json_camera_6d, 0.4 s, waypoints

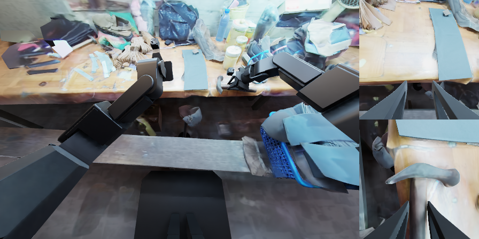R 273 -183 618, -39 13 91, 16 -97 21, 29. L -66 -203 502, 12 -30 94, 99 -4 -14, 39. Base. Camera 468, 1 -49 -87
{"right": {"position": [0.273, -0.183, 0.618], "rotation": [-0.904, -0.228, -0.361, 0.161, -0.965, 0.205], "gripper": 0.029}, "left": {"position": [-0.066, -0.203, 0.502], "rotation": [-0.086, -0.952, -0.295, 0.989, -0.045, -0.143], "gripper": 0.039}, "base": [0.000, 0.000, 0.000]}

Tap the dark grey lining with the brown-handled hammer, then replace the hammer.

{"right": {"position": [0.307, -0.187, 0.571], "rotation": [-0.910, -0.257, -0.327, 0.188, -0.956, 0.227], "gripper": 0.052}, "left": {"position": [-0.066, -0.203, 0.502], "rotation": [-0.085, -0.952, -0.295, 0.989, -0.045, -0.143], "gripper": 0.040}, "base": [0.000, 0.000, 0.004]}
